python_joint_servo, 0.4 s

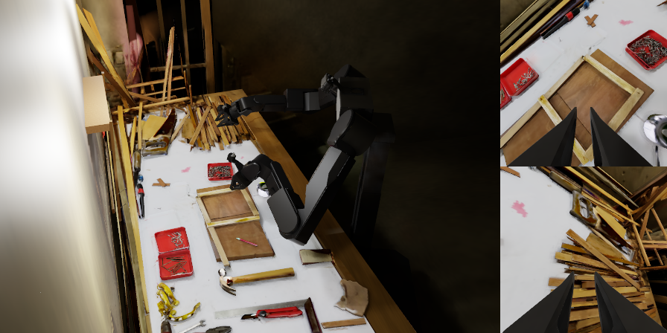R joints -34 43 32 -79 -20 12 41, 587 -358 143, 80 0 -60, 39 -77 51, 30. L joints 32 -34 -58 116 27 41 -72, 425 130 137, 61 -14 -78, -34 -93 -10, 19. Camera 153 1562 1228, 12 -82 -56, -99 -14 0
right.servo_j([-0.590, 0.758, 0.555, -1.383, -0.356, 0.208, 0.715])
right.gripper.move(0.030)
left.servo_j([0.562, -0.593, -1.016, 2.029, 0.473, 0.710, -1.263])
left.gripper.move(0.019)

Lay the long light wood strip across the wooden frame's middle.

right.servo_j([-0.808, 0.714, 0.815, -1.211, -0.046, 0.466, 0.580])
right.gripper.move(0.028)
left.servo_j([0.239, -0.877, -0.833, 2.261, 0.479, 0.944, -1.025])
left.gripper.move(0.020)
